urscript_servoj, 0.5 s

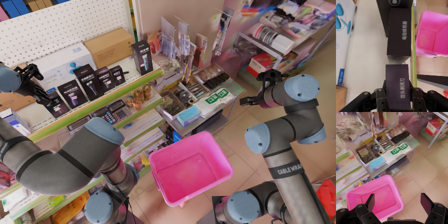R joints -72 -53 -111 -77 82 15, 374 -361 130, 49 1 -87, 1 -100 -1, 88. L joints -33 -89 -82 -105 71 108, 430 555 98, 22 -26 -94, -77 -64 0, 41. Camera -125 9 788, 57 0 -82, -1 -100 -1
servoj([-1.2590, -0.9288, -1.9438, -1.3505, 1.4270, 0.2657]) # right
rq_move(0) # right
servoj([-0.5836, -1.5458, -1.4366, -1.8344, 1.2403, 1.8841]) # left
rq_move(137) # left

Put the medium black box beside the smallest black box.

servoj([-0.5999, -1.6243, -1.2991, -1.8882, 1.2389, 1.8693]) # left
rq_move(255) # left
